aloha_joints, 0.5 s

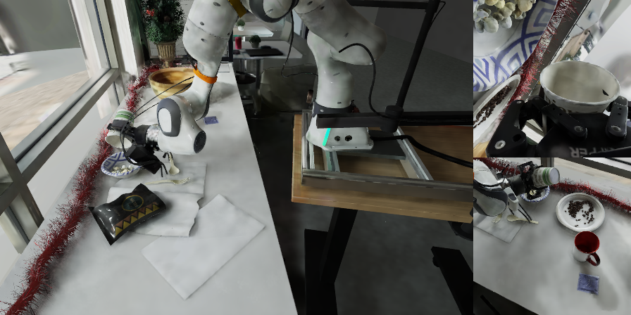R joints 41 49 -18 -109 -130 122 -131, 716 165 126, 95 -26 -14, 26 50 82, 81. Camera 156 944 596, 15 -82 -55, -98 -18 0
[0.719, 0.856, -0.318, -1.899, -2.273, 2.137, -2.288, 0.92]

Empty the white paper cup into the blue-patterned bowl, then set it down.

[0.727, 0.863, -0.324, -1.893, -2.257, 2.174, -2.312, 0.92]
